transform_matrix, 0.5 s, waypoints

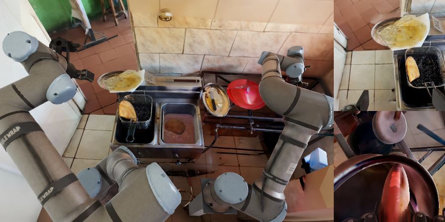R 599 -849 967, -28 -41 -87, -49 -72 49, 37. L 373 342 1293, 48 -1 -88, -3 -100 -1, 87. Camera -145 -25 1835, 56 0 -83, 2 -100 1
right matrix: 0.828 -0.487 -0.277 0.599 -0.560 -0.719 -0.410 -0.849 0.001 0.495 -0.869 0.967; gripper: 0.037
left matrix: 0.876 -0.034 0.482 0.373 -0.034 -0.999 -0.008 0.342 0.482 -0.009 -0.876 1.293; gripper: 0.087

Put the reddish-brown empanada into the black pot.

right matrix: 0.829 -0.498 -0.254 0.598 -0.559 -0.739 -0.377 -0.835 0.000 0.454 -0.891 0.970; gripper: 0.066
left matrix: 0.876 -0.033 0.481 0.379 -0.033 -0.999 -0.009 0.340 0.481 -0.009 -0.877 1.330
